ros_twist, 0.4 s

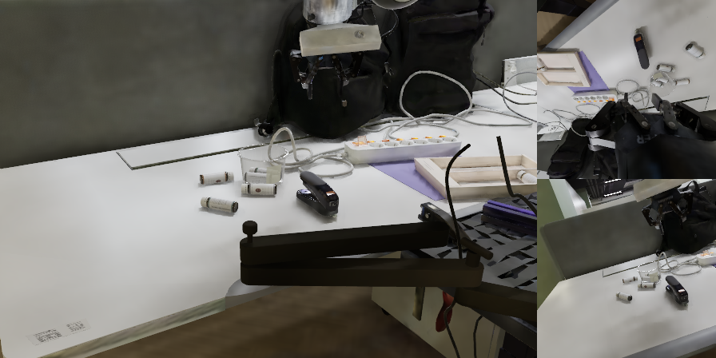R 448 254 236, 30 -24 -92, 47 88 -8, 58. Camera -370 870 471, 79 -47 -38, -51 -86 0

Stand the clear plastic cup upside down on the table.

twist: {linear: {x: 0.062, y: 0.022, z: -0.086}, angular: {x: -0.29, y: -0.41, z: -0.51}}
gripper: {position: 0.046}
